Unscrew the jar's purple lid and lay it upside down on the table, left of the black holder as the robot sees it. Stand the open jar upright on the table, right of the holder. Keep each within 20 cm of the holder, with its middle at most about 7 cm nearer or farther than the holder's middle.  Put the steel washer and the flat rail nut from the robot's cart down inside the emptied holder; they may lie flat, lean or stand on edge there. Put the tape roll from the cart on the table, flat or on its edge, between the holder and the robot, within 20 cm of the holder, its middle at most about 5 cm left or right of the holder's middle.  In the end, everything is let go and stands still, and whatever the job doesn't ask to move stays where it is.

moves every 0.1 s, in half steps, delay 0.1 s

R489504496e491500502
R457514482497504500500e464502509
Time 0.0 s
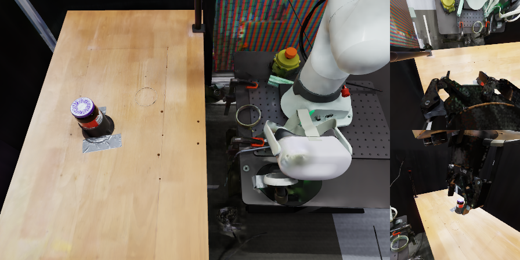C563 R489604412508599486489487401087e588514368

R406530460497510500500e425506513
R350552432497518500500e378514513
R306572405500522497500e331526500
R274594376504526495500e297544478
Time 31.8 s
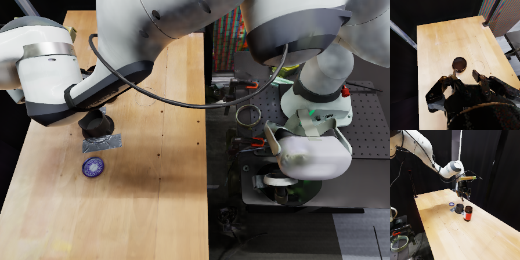C563 R427642367512580559597502478046e532548328

R587456493504500495488
R568474497
R550490503
R536496508
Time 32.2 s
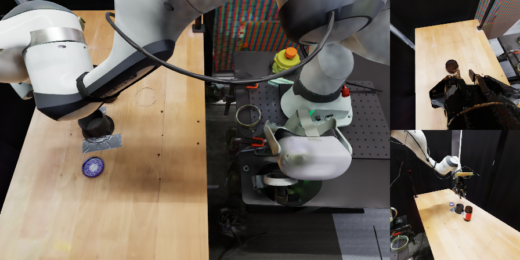C563 R434636365513580558597501478034e538541328

R529498509
R525496507
R522496503
R516494501
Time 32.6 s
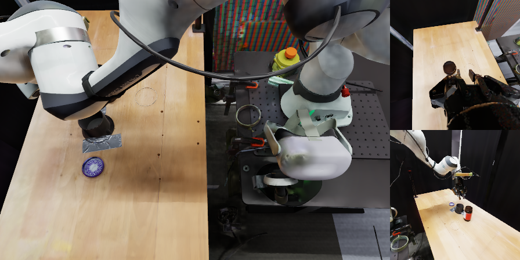C563 R437637366514579560597500478034e539540328

R509496498
R503496500
hold
hold
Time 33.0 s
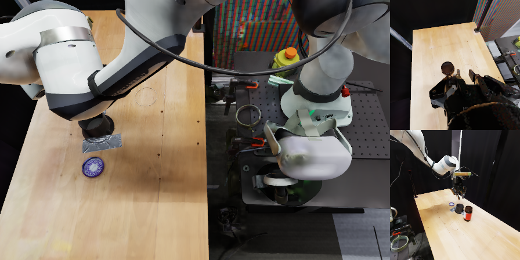C563 R438636366514579560597500478034e541538329

R496502501
R496502501
R496502501
R496502501
R496502501
R496502501
R496502501
R504508505497502500500e495502504
R522526516494512499500e495496516
R553554531490526500500e494488532
R591582542483544500500e496476555
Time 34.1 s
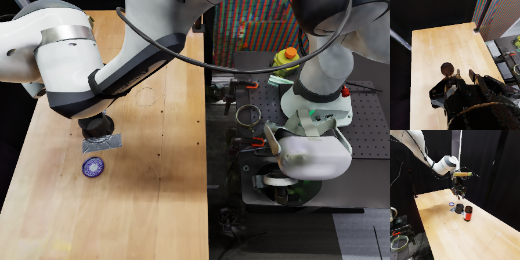C563 R440638368516578560597500474034e540538331

R628602542476558501500e500464577
R658610532471570501500e512450598
R685604515470580503500e526438610
R705590495471586504500e545430616
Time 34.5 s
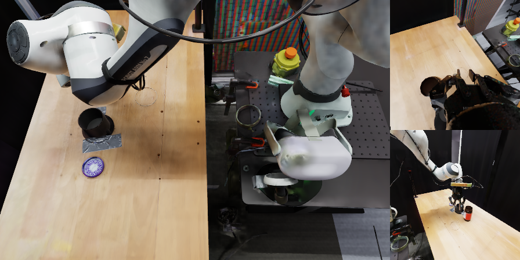C563 R460655377535581546583495445034e539535339

R718572476476590505500e564426614
R724554459484592505500e581424609
R724536449491592504500e595426599
R716522445497588502500e605432584
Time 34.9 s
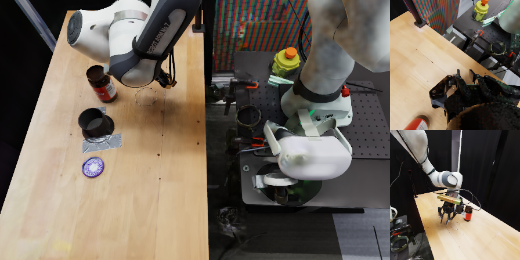C563 R492666376552583522551490414034e545528353

R705510448504584502500e610438568
R689502453508578501500e611444552
R669498460511570502500e606452536
R645496468513560501500e597460523
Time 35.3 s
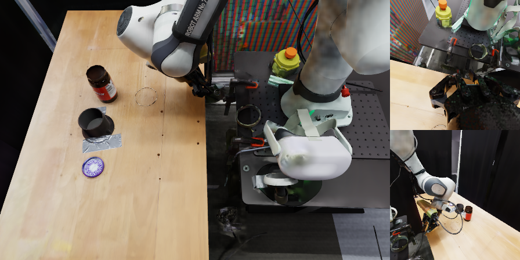C563 R520669370559581504515494401034e555521362

R614494473511548502500e581470512
R576494479508534501500e564478505
R543494484505522504500e544486502
R518496487501514504500
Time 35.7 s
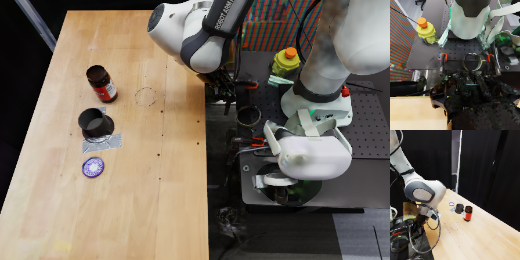C563 R535669368561580499497500400034e563518364

R506496488499510506500
R502498489498508504500
R500498490498508504500
R500498490498508504500
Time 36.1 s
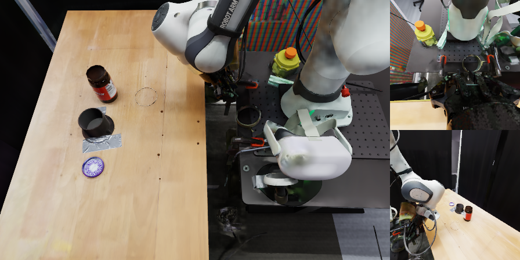C563 R535669368560580498495501400034e565517364

R502498493498506504500
R502498496
hold
hold
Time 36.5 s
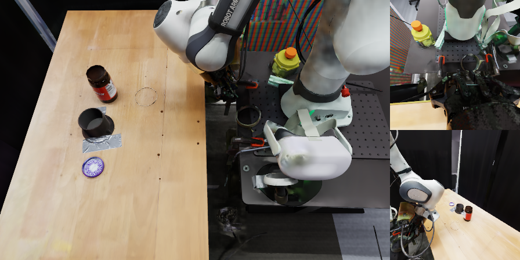C563 R535669367558581496492500400034e566517364

hold
hold
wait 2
R514514499500494503500
R528528497499490506500
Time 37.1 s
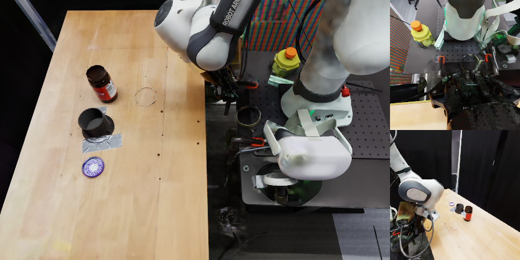C563 R535669367558581496492500400034e567516364

R545542497500486507500
R555548497499484508500
R556552501500484507500
R552554504500484507500
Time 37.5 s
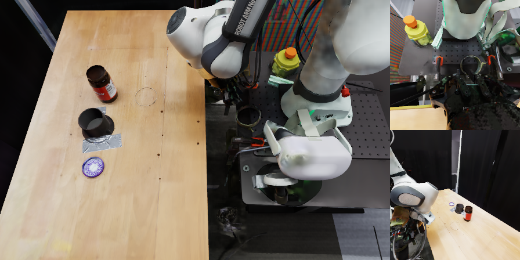C563 R542675365554584497495500400034e567517364

R544554505500486503500
R539554506500488500500
R526548505500490497500
R518544507500490497500
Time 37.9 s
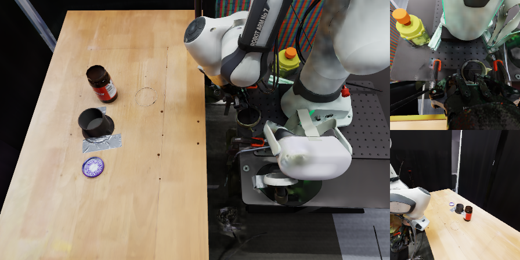C563 R548682365552586499498500400034e564517364

R508534507500492497500
R503526508500492497500
R502518506500492497500
R500514507500492497500
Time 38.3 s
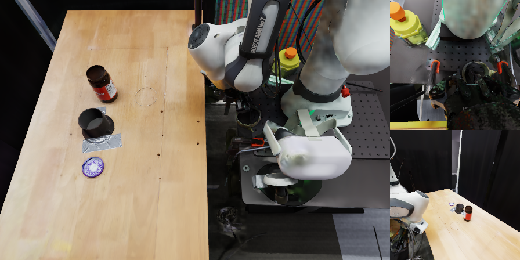C563 R549685365552586499498500400034e560519364

R499510508500492497466
R499510508500492497466
R499508508500492497469
R499508508500494497479
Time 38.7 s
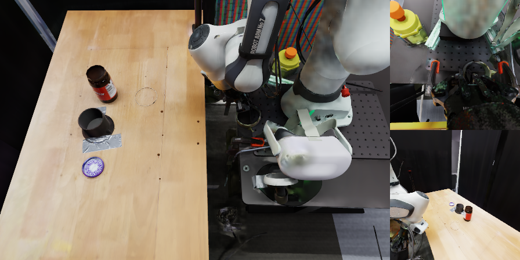C563 R549685365552586499499500400011e559519364

R498508507500494497489
R496508505500496497495
R498508504
R498508504
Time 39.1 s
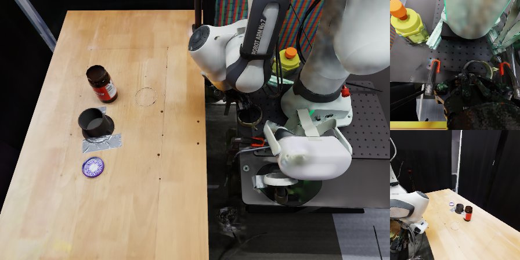C563 R549685366552586500501500400004e559519364

R498506504
R498506504
R498506504
R498506504
R495494504
R492480503
R474460505
R455438503
R434416501
R423400500
